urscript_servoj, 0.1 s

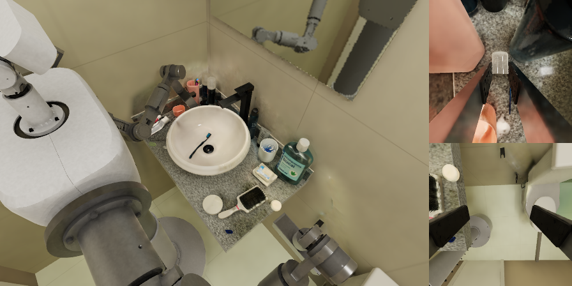R joints 120 -71 -81 -114 21 132 2, 394 -427 128, 24 1 -97, -3 -100 -2, 94. L joints 50 110 50 82 -156 85 36, 556 399 24, 40 -5 -92, -6 -100 3, 22. Camera 71 -413 955, 37 47 -80, 79 -61 0
servoj([2.0967, -1.2460, -1.4105, -1.9865, 0.3719, 2.2954, 0.0353]) # right
rq_move(0) # right
servoj([0.8810, 1.9237, 0.8787, 1.4325, -2.7303, 1.4786, 0.6301]) # left
rq_move(196) # left

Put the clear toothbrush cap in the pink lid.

servoj([0.8514, 1.9305, 0.9163, 1.4994, -2.6820, 1.5992, 0.6857]) # left
rq_move(206) # left
